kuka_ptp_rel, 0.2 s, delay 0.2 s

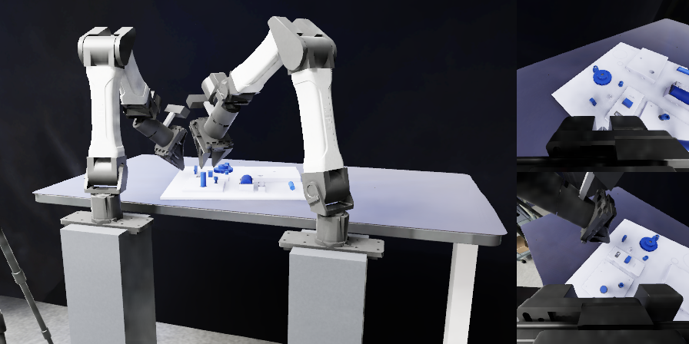R joints 53 103 71 -13 -1 0, 278 114 82, 42 56 -71, 80 -60 -1, 36. L joints 11 96 50 -2 34 32, 391 248 42, 65 -45 -62, -57 -82 0, 1. Camera -881 -338 343, 94 25 -22, 26 -97 0

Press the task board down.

R: PTP_REL {A1 0.06, A2 -0.06, A3 -0.16, A4 0.15, A5 0.05, A6 0.05}
R: GRIP(35.5)
L: PTP_REL {A1 -0.04, A2 0.18, A3 0.19, A4 -0.09, A5 -0.07, A6 0.02}
L: GRIP(1.0)
